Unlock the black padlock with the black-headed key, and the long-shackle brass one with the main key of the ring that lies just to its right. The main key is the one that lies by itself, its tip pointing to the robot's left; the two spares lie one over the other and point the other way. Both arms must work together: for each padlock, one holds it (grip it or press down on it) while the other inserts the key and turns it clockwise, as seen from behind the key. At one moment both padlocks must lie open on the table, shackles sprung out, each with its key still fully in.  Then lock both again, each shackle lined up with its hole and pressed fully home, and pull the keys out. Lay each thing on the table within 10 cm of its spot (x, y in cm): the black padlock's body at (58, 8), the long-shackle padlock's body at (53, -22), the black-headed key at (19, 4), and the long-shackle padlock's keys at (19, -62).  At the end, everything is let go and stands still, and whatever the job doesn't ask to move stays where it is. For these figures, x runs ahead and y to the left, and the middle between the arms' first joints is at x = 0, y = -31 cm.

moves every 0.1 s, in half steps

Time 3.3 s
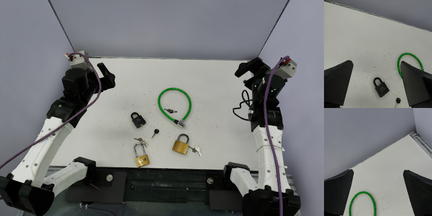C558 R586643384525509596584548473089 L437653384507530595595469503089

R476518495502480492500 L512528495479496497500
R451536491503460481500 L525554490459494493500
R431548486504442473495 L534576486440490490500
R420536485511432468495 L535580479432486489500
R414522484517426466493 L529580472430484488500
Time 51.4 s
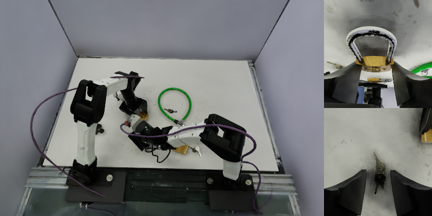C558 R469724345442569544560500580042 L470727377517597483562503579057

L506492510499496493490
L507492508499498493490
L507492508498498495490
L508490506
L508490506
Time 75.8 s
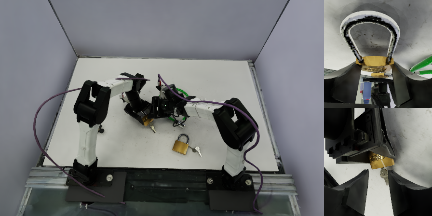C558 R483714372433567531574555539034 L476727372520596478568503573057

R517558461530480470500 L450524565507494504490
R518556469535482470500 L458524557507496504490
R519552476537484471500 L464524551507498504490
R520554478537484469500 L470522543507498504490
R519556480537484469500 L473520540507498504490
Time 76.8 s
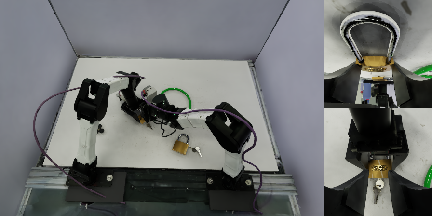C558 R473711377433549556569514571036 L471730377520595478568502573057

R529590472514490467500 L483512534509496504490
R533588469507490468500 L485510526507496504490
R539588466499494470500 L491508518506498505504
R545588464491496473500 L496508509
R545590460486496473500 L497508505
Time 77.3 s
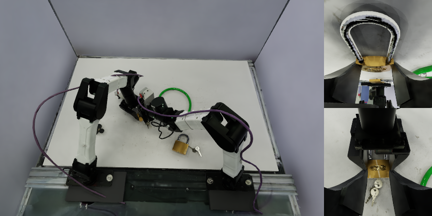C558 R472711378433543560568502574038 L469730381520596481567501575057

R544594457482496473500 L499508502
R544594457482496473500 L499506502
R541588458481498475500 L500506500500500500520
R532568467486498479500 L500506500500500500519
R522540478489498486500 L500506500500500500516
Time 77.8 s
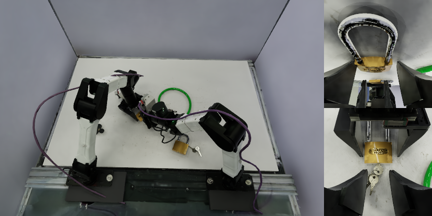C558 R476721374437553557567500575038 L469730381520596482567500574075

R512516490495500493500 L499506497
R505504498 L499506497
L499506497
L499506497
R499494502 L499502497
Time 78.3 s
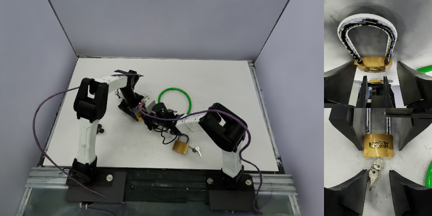C558 R478723373438556555566500575038 L469730381520596482567500574076

R499494502 L499500497
R499494502 L499498497
R499494502
R499494502
R499494502
R499494502
R499496502
R499496502
R499494502
R499494502
R497494501
R497494501
R499494502
R499494502
R497494501
R497494501
R497494501
R499496502
R497496501
R499496502
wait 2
R491502505 L498492499
R484508510 L496484500501500503500
R480514513 L482484513505500507500
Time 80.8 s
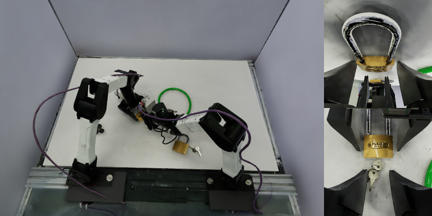C558 R477723373438555556567499575038 L469730381518596481567502574076

R476518517 L472486529511500510500
R477524515 L465488543515500510500
R481526511 L460490545515500510500
R486524506 L465494539513502509500
R486518506 L471496532512504508500
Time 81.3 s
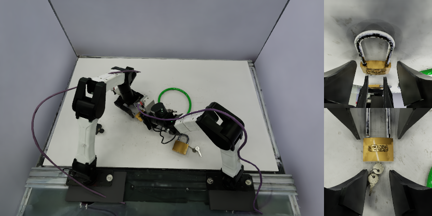C558 R476724374438554556567499575038 L463729386511598486565503576076

R486516506 L476496526511506505500
R488518505 L479496525509504504500
R488518505 L479494525510504503500
R488518505 L480494526510504503500
R489516504 L487494522510504503500
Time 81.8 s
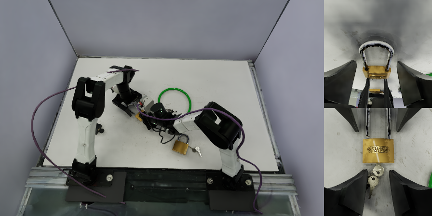C558 R475726375438555556567499574038 L459729389507599489565504576076

R493508501 L489498522509504500488
R496500500 L492504521509504500488
R497496501 L493504519507504499491
L496502518507504499500
L496500518508504497500
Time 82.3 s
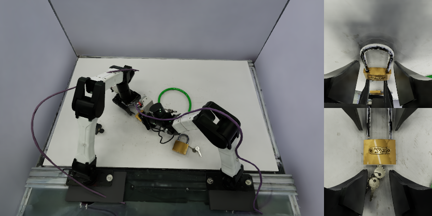C558 R474726375438555556567500575038 L459730389506599489566504575064

L496500518508504497500
L496500518508504497500
L496500518508502497500
L496500516507502499500
L498500513507502499500
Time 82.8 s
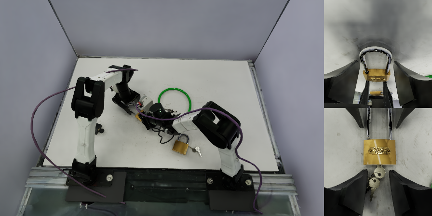C558 R474726375438555556567500575038 L458730390507599491566502575064

L501500507
L502500505
L502500505
R500500500500500500492 L503500504502498501492
R500500500500500500492 L501500503502498501492
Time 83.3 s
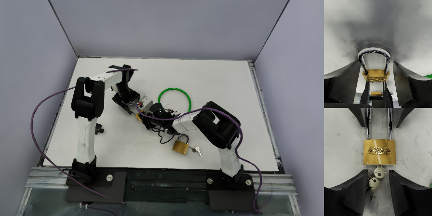C558 R474726375438555556567500575034 L458730391507599493567501574059

R500500500500500500484 L500500500500498500484
R500500500500500500484 L500498496499498502484
R500500500500500500484 L499498493497498501484
R500500500500500500485 L499498493497498501484
R500500500500500500492 L499498493497500501492
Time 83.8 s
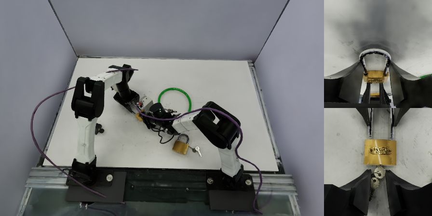C558 R474726375438555556567500574025 L458730392507600494567500574048

R500500500500500500492 L499498493497500501492
R500500500500500500492 L499498493497500501492
L499498493
L499498493
L499498493
L499498493
L499500493
L499500493
L499500493
L499498493
L499500493
L498500495
L498500495
L498500495
L498500495
L498498495
L498500495
L498500495
L498500495
L498500495
L500500496
L500500496
R494496504501500503490 L519496480495500497490
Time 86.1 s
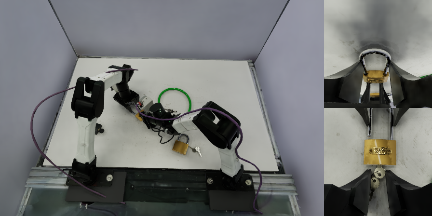C558 R474726375438555556567499574025 L458730392507600494567500575048

R488492510503500504490 L535494466492500494490
R488492510 L532494467492500494490
R484490514505500507490 L545492460491502491490
R482486518507500508490 L555490456489504486490
R481486520507500508490 L557490457489506486490
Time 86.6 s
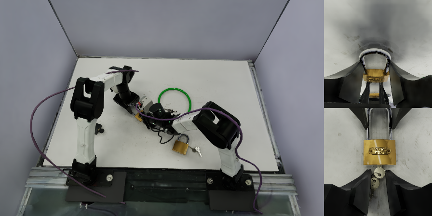C558 R474726374438555555566500575025 L458730389505600493564502577047

R483486521507500508490 L552490463488506488490
R484486519507502508490 L546490469486506488490
R485486517507500508490 L544488470485506490490
R485486517507500508490 L544488470482506491490
R486486520507502508490 L545488471480506490490
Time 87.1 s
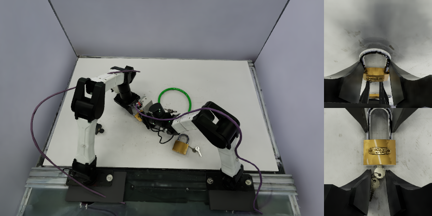C558 R473726375437555555566500575024 L459729389502600492564505577047

R487486518506500505490 L545490471478506489490
R481484520507500508490 L554488464478504485490
R480482523509500509490 L561488459479504483490
R480482523509500509490 L562488457480504481490
R477480524511500510490 L568486453479504479490
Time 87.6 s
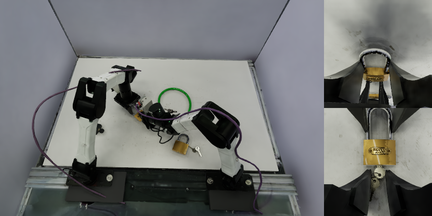C558 R473726375437555555566500575024 L458729389500600491564507577047

R476478526511500510490 L572486449478504476490
R473478527513500511490 L576484446477504475490
R475478528513500511490 L576484446477504475490
R472476531512500512490 L580484442477504475490
R471474532513502513490 L585482437476504472490
R469474531513500513490 L585482437476504472490
R469474531513500513490 L585482437476504472490
R471474532513502513490 L585482437476504472490
R471474532513500513490 L585482437476504472490
R472474531513500513490 L585482437476504472490
R471474532513502513490 L585482437474504471490
R470474530513500513490 L585482437474504471490
R472474531513500513490 L585482437474504471490
R472474533513502513490 L585482437474504471490
R472474531513500513490 L585482437474504471490
R470474530513500513490 L585482437474504471490
R477478524511500510490 L572486449479506474490
R483482521509500509490 L560490460486506475490
R490486515506500505490 L547494472491506478490
R496490509505500503490 L535498484495506479490
R498494504504500502490 L526500493498506481490
R504498500500500500490 L517502502502506483490
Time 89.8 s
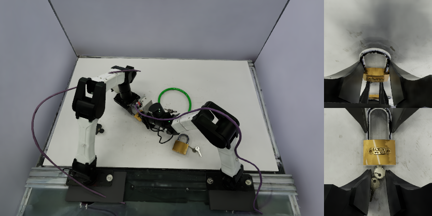C558 R473726375437555555566500575024 L458730389500600492564506577047

R511498496494502504490 L512498508504508487490
R515496492486502506490 L505494513507508490490
R519496485483500507490 L500488518508508493490
R526494479481500506490 L498484521509506495490
R533492474483498503490 L497480525511506496490
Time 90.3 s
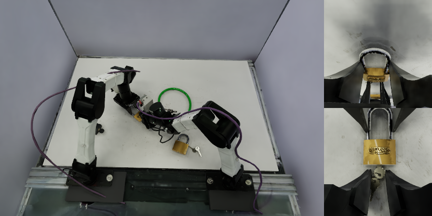C558 R473726374435555552566507575024 L458730388501600492566506575047

R539490470487498500490 L491476531510504498490
R544492470490500497490 L489478541513504497490
R541492476495502497490 L486478547513502495490
R540494482 L488478552514502494490
R533498487 L499480551515502492490
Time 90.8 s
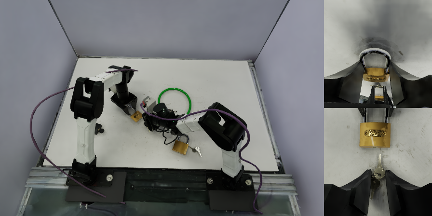C558 R477725369434557549565510575024 L453729388497599490566509575047

R533500487 L507480553516502490490
R533498487 L510484552514502489490
R535498484 L509484554515502487490
R531494486 L506486555515500487490
R526492493 L508492551514500489490
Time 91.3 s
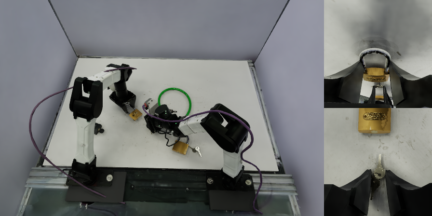C558 R479726367435558549565510575024 L452728390497600491566509574047

R522492495 L512492548512500488490
R519492498 L515492546512502488490
R519494498 L516492544512502488490
R519494498 L516492544512502488490
R519494498 L516492544512500488490
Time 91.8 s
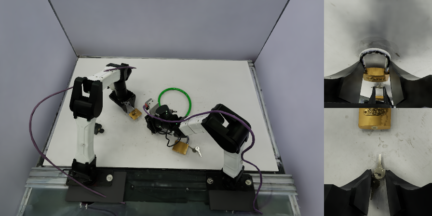C558 R481726367435559549565510575024 L452727391497600492567508574047

R515494501 L516492539512500488490
R508494502 L513496529509500491490
L512498517506500492490
R502504496 L510500512504500496490
R501504498 L506500505
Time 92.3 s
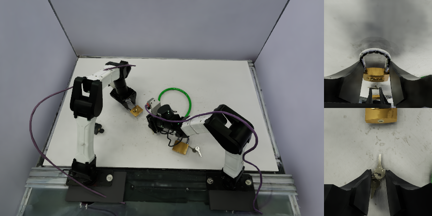C558 R482725367435558550566510574024 L453727395502600496567502574047

hold
hold
hold
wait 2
R505472494 L503492517
R513444487 L506482537500498500490
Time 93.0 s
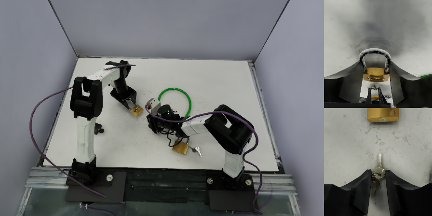C558 R482724366436558549566510574024 L454726397502600497567500574047

R517422484 L508476551501496498490
R535418479 L506480556503490495490
R551436474496502496490 L502486555502482492490
R563458471494502490490 L499492551503478490490
R581490467491504487490 L502496555504474488490
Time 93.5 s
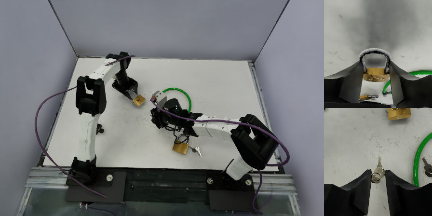C558 R488705364434553553567510573024 L456724411506600504562493578047

R593516466489504486490 L506494556504472487490
R601532463490504484490 L511492563508470484490
R574530472491500487490 L510492547506476487490
R567522473495498488490 L510498543505478489490
R567518473495498491490 L511502550506480487490
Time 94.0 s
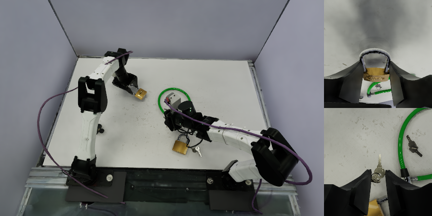C558 R504705361440557556573509568024 L457724420512599509552486585047

R586522467495498488490 L515504561509480487490
R565520472495496491490 L508504546505484489490
R563518471495494491490 L506510534504488493490
R565524468492494489490 L506512523501492494490
R583528463490496488490 L509516522500494496490
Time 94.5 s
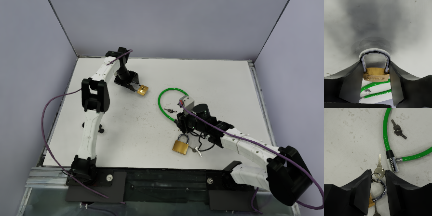C558 R519705358444558560576507564024 L458727428514598513546482587047

R561524468492494489490 L507512517500494496490
R560524465492494489490 L505508512500494496490
R563530462489492490490 L503504504
R581532458489494490490 L504506504
R562526466491494491490 L503506504
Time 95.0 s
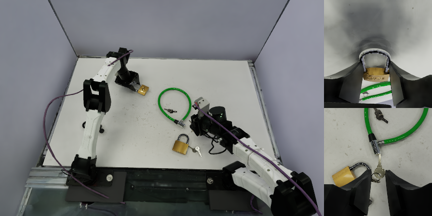C558 R535704356450558564581504559024 L458729429515598513545482587047

R555526460489490490490 L504506502
R555530456487488491490 L504506502
R574534454487490491490 L504506502
R555530460487490494490 L504506502
R546530456487486496490 L504506502499496497514
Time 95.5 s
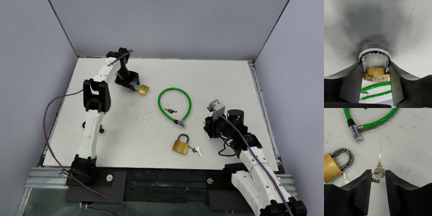C558 R550705353456560567584501554024 L458729429515598513545481588048

R545530453485484495490 L504506502
R564528451486486497490 L502506501
R543520459489486499490 L497508496498500504489
R536516460491482500490 L494508495499500506512
R532510462493478501490 L494508495499500506515
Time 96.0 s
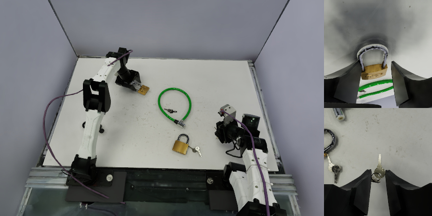C558 R564709348462565566586499551024 L460728431519597515542478588063

R550506467495484502490 L494506495499500506517
R537518485498484504490 L487482480494502508500
R507536499500480504490 L485454472494502508500
R481532506503476508490 L486448471494502508500
R473538514503480508490 L478426463498502508500
